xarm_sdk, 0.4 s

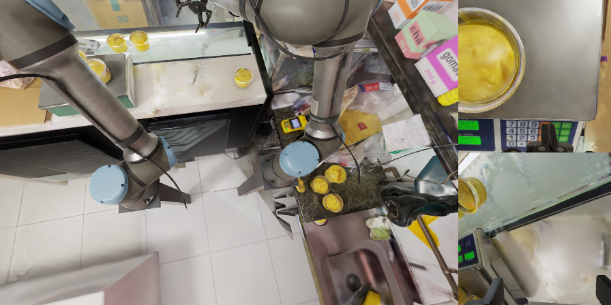R 666 25 201, -12 55 -83, -42 -79 -46, 87. L 613 578 180, -15 11 -98, -8 99 12, 0. Camera -113 -3 746, 29 -12 -95, -15 -99 7
right.set_servo_cartesian([665.8, 25.0, 201.1, -151.2, 18.8, -17.9])
right.set_gripper_position(846)
left.set_servo_cartesian([613.3, 577.6, 179.9, 173.1, -7.8, -174.4])
left.set_gripper_position(0)

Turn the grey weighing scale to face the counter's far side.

right.set_servo_cartesian([665.7, 25.0, 200.9, -151.2, 18.7, -17.9])
right.set_gripper_position(849)
left.set_servo_cartesian([638.7, 565.8, 173.0, 174.2, -10.6, -174.4])
